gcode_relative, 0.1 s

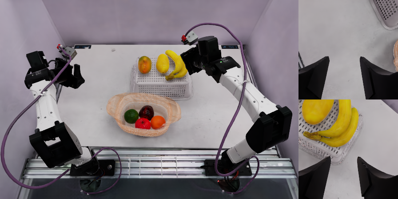R 404 -147 254, 76 28 -58, 49 -84 23, 49. L 341 369 239, 73 -34 -59, -42 -91 1, 59. Camera -204 30 933, 52 2 -85, 0 -100 -2

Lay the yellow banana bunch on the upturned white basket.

T1 G91 G1 X-2.7 Y-0.8 Z0.6 A0.0 B0.0 C0.0 S50.1
T2 G91 G1 X0.0 Y0.0 Z0.0 A0.0 B0.0 C0.0 S59.0
